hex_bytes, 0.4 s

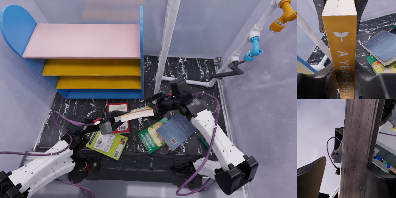R -12 615 245, -85 52 6, 25 51 -82, 54. L -73 640 228, 97 -11 22, 25 44 -86, 22. Camera 903, 2 90 44, 100 -2 0

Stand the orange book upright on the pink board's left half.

7FA8005D17F58007F807A83C7E27F7810814816FFF
